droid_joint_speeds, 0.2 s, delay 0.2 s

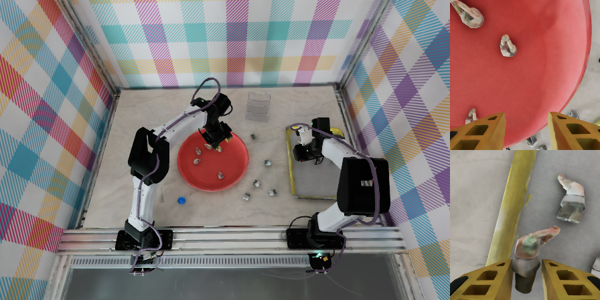R joints -3 89 48 -27 -9 -14, 327 -298 54, 36 13 -92, 23 -97 -5, 21. L joints -35 122 103 -61 11 -68, 358 21 99, 4 -26 -97, 54 -81 24, 33. Camera -168 -3 946, 50 2 -86, -1 -100 -2

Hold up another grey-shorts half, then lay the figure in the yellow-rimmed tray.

[0.01, 0.07, -0.05, 0.13, -0.01, -0.01, 1.00, -0.01, 0.23, 0.16, 0.05, -0.09, -0.25, 0.65]
